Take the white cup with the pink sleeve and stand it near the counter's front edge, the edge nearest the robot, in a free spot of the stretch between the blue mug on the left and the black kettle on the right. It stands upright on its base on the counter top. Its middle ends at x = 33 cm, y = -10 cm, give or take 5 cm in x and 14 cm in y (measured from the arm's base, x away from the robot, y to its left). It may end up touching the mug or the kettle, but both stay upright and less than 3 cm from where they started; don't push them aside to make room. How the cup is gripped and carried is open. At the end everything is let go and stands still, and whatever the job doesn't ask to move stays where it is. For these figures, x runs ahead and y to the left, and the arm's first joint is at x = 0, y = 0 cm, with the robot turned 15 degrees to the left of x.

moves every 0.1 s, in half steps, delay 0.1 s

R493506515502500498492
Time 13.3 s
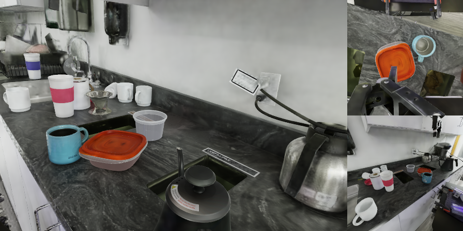C520 R442496385489599490415496552088e382438293

R485512530505502497492
R470522560509502495486
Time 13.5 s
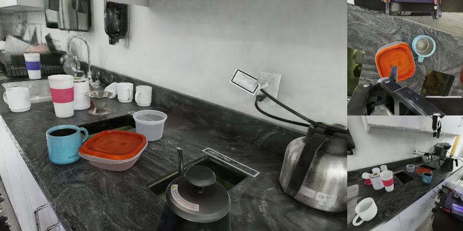C520 R442496385489599490414496552083e382438293

R455532586513504494493
R443542612518508491487
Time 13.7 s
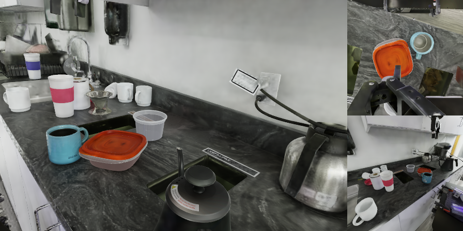C520 R440498389490599493414496551075e382438294

R434550629520508489493
R429554638520510489486
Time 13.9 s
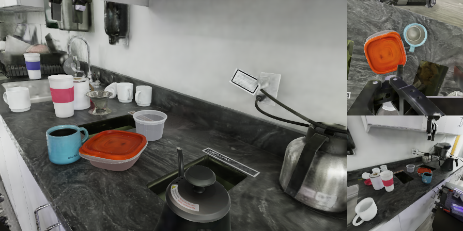C520 R436501398493600497415495552070e382437295

R426556640520510489491
R428556642522510489486
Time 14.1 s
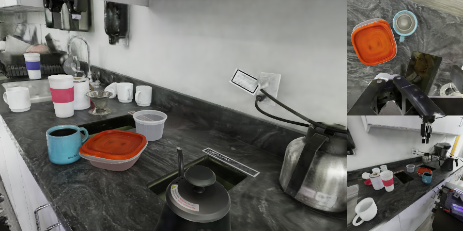C520 R431505408496600502415496553061e382437297

R430556642522510489493
R430554642522510491486
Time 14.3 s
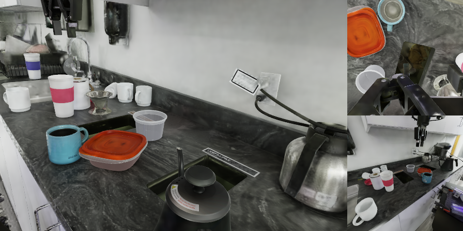C520 R425509419500600508416496554054e383436301

R430554644522510491493
R430556644522510491495
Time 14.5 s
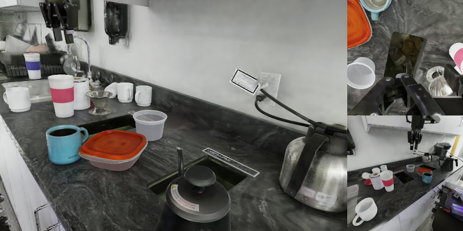C520 R420513429503599514416495555046e384435305

R434558645522510489500
R440566644522510487500
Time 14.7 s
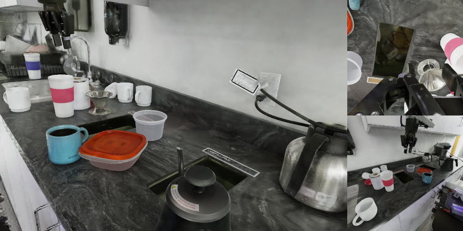C520 R414518440505598519417493556044e385435311

R442570644520508487500
R453578628515508492500
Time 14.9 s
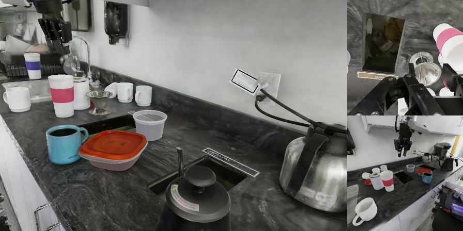C520 R408525451511596526418493557044e387435319

R461582613511506496500
R480572586508504499500
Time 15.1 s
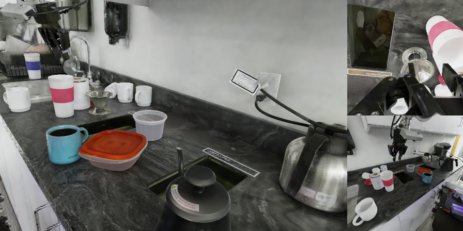C520 R405530457512595528419493558044e389435325

R492560563506504501500
R499534542
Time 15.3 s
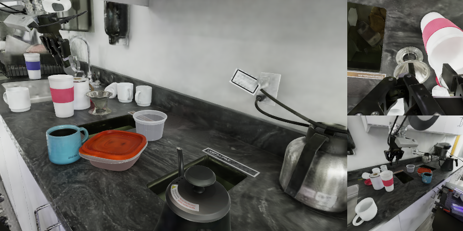C520 R403537464512595529419492558044e393437332

R502512527
R501496518
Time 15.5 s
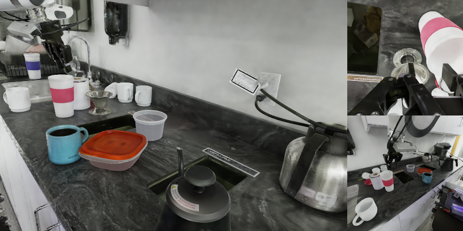C520 R403540465512595529419492559044e394437335

R502488514
R502488512
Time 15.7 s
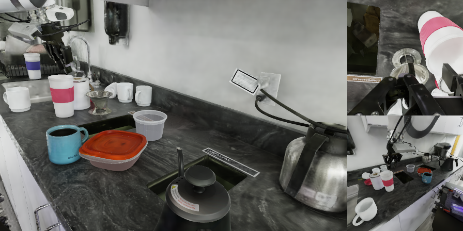C520 R403540465512595529419492559044e394437335

R502490511
R501494508
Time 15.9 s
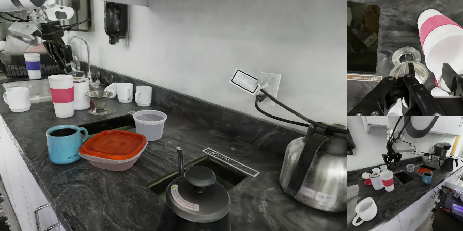C520 R403539466512595530420492559044e394437335

R501498506
hold
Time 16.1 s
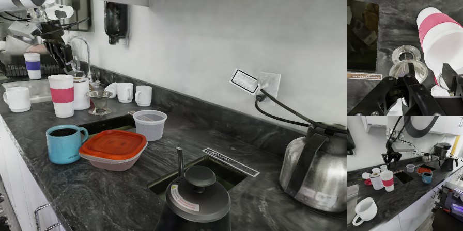C520 R403539467513594531420492559044e394437336

hold
hold
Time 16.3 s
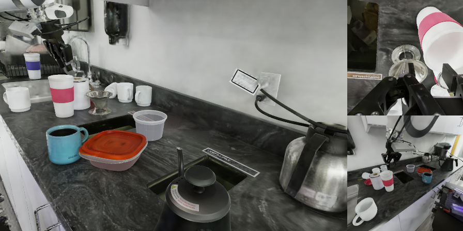C520 R403539467513594531420492559044e394437336

hold
hold
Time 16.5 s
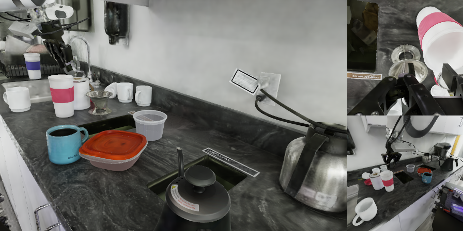C520 R403539467513594531420492559044e394438336

hold
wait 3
R498510500
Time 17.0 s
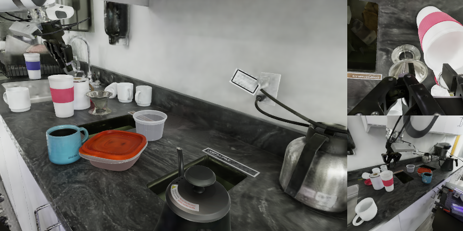C520 R403539467513594531420491559044e394438336

R498522500
R497544504
R495564503
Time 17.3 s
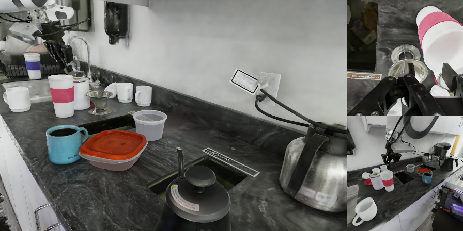C520 R403541468513594531420492559044e395438337

R497576506498500500500
R497580506
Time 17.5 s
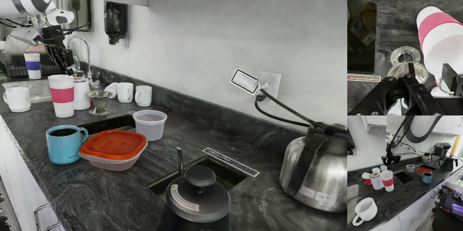C520 R403546468513594531420492559044e396439340

R499566504
R501552504
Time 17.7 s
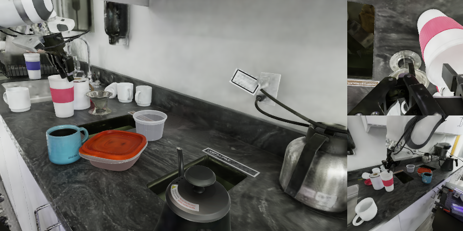C520 R402550469513594530420492559044e398440343

R504530501500500500460
R504514499500500500460
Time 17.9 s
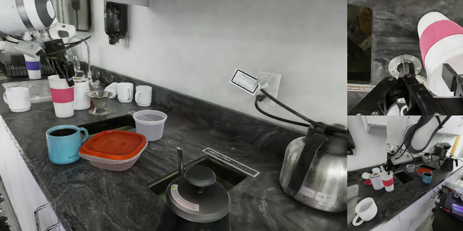C520 R402554469513595530420492559043e399441345

R504504499500500498460
R503500496500500498468
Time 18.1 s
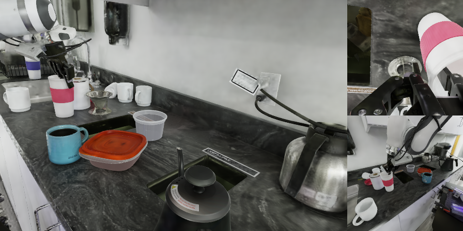C520 R402555470512595530419492559027e399441346

R503500496500500498477
R503500496500502500487
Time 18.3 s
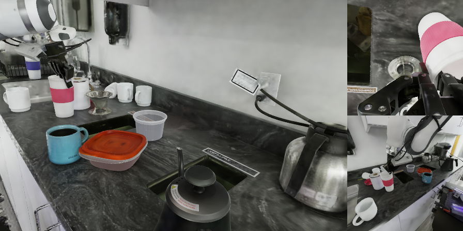C520 R402555470513595530419492559011e399441346

R503500496500502500491
R503500496500500500491
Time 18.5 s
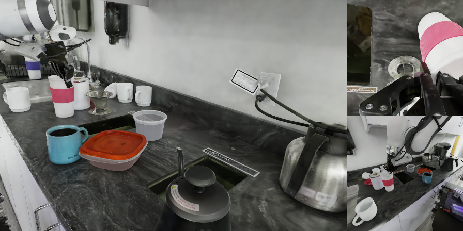C520 R402555470513594530420492559009e399441346

R501500496500500500491
R501500496
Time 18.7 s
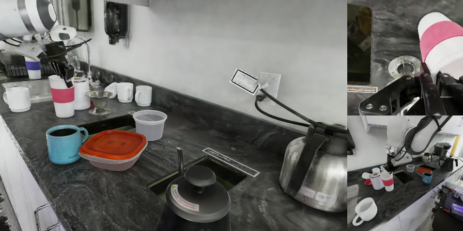C520 R403555470513594530420492559009e399441346

R501500496
R501500496
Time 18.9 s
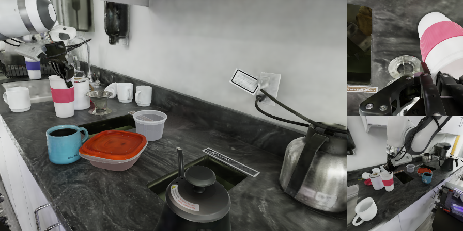C520 R403555470513594530420492559009e399441346

R501500496
R499500496
R499500496
R499500496
R499500496
R499500496
R499500496
R499500496
R499500496
R499500496
hold
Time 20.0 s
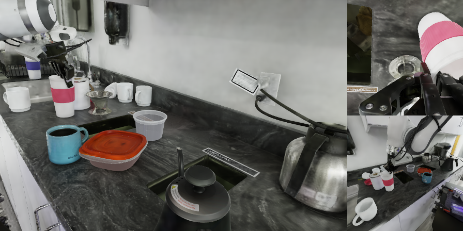C520 R403555470513594531420492559009e399441346

hold
hold
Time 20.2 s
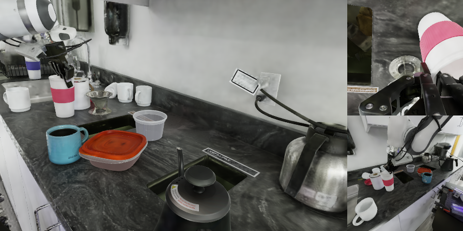C520 R403555469513594530420492559009e399441346

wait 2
R500484500
R500468500
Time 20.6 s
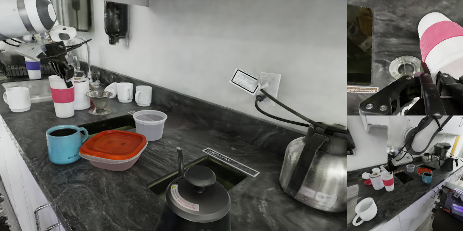C520 R403555469513594530420492559009e399441346

R506438491
R513410484
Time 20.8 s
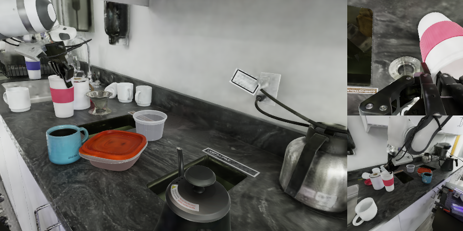C520 R403555469512595530420491559009e399441345

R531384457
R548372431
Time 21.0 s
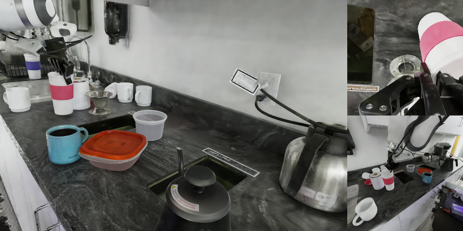C520 R403550468511595530419491559008e397440342

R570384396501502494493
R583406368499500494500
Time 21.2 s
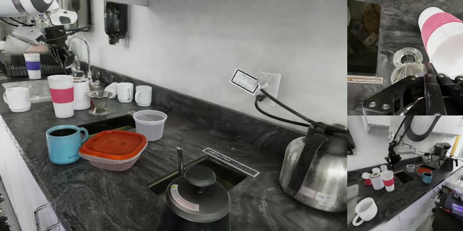C520 R406540464511594531420490559000e394437334

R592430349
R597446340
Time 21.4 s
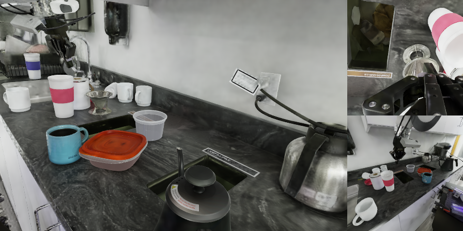C520 R414532453511594531419490558000e389435322

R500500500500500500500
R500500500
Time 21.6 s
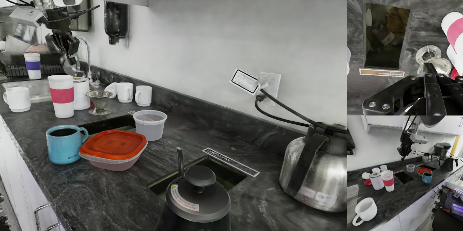C520 R420529444513594532420491559000e387435315

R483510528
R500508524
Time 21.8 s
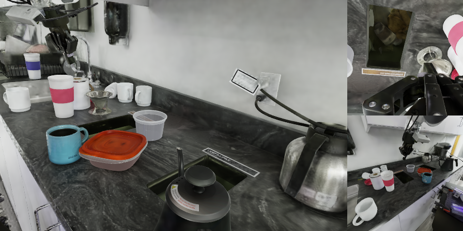C520 R417530445512594531419491557000e386435313

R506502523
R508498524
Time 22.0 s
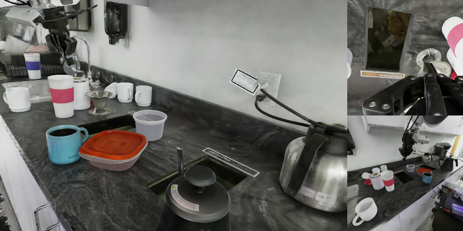C520 R416531445511594531419491558000e386435314

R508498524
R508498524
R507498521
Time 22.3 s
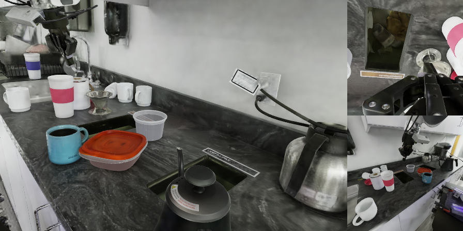C520 R417530446511594531419491558000e386435314

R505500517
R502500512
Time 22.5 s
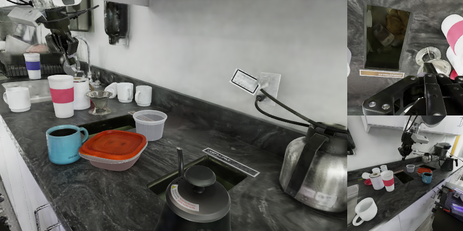C520 R417530447511594531419490558000e387435316

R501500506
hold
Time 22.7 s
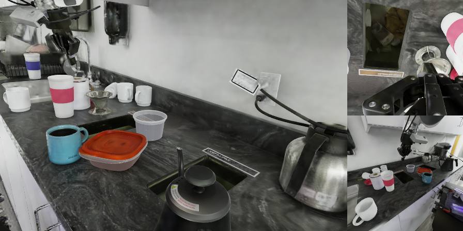C520 R417531448511594531419490558000e387435316

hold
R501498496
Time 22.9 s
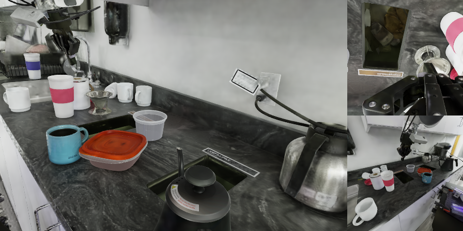C520 R417531448511594531419490558000e387435317

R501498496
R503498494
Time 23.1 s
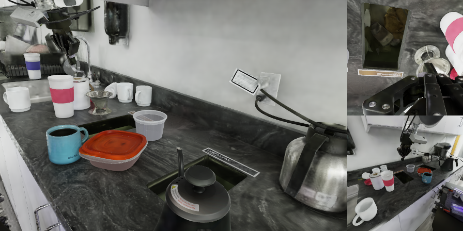C520 R417531448511594531419490558000e387435317

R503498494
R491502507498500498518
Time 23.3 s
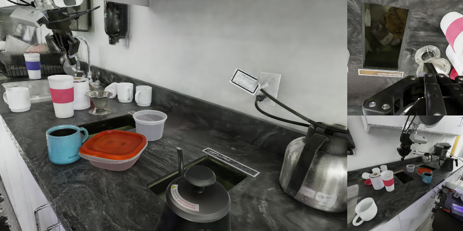C520 R417531448511594531419490558000e387435317

R481506519498500500518
R458516544496500499534
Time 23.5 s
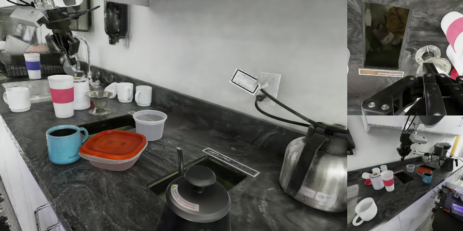C520 R417531449512594531419491558007e387435317

R443524566494500501525
R434536580491500503524
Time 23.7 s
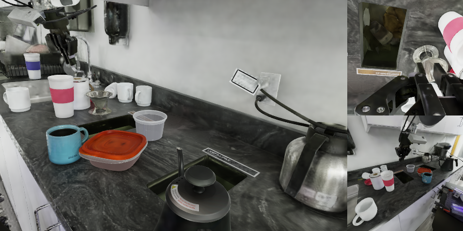C520 R413531452513594531419492559029e388435320

R433544588491500505515
R449546575491502507506
